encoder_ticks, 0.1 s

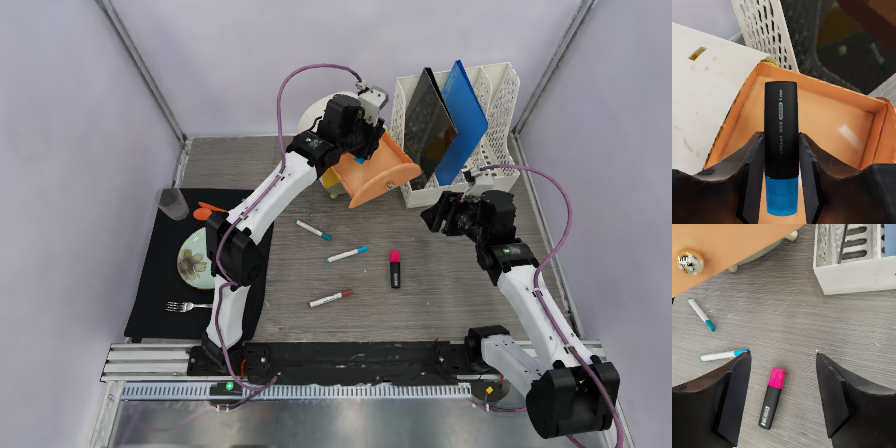R joints 6 55 41 -12 -17 17, 307 -209 193, 82 39 -43, 23 -90 -38, 54. L joints -37 121 124 -30 2 1, 474 -58 271, 69 -56 -46, -63 -78 0, 26. Camera -160 8 963, 50 3 -87, 0 -100 -3
2117,2674,2512,1907,1857,2237,54,1622,3421,3460,1701,2066,2059,26

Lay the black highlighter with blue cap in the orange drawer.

2127,2671,2508,1899,1877,2242,56,1623,3424,3451,1706,2066,2059,0
